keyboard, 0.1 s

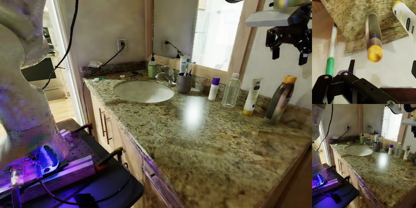R 436 85 497, 36 93 7, -19 0 98, 87. Camera 327, 1 45 90, 100 -2 0

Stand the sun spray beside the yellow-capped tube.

-
